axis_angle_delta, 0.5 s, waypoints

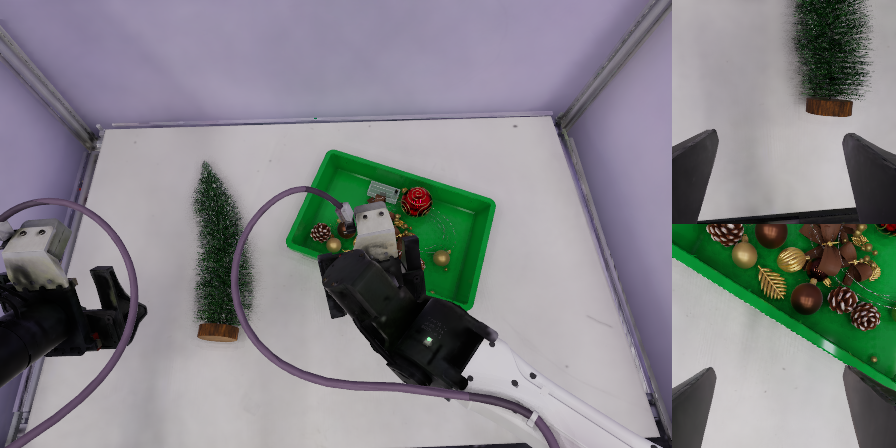R 327 -57 168, 72 7 -69, 16 -99 7, 87. L 277 311 234, 65 -10 -75, -2 -99 12, 87. Camera 153 3 758, 41 -2 -91, -4 -100 0

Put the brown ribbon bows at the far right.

right position: 8.7 -5.0 -4.1; rotation: 0.54 0.83 -0.10 10.5
left position: 1.7 3.3 11.1; rotation: 0.84 -0.53 0.04 7.2; gripper: 7.4
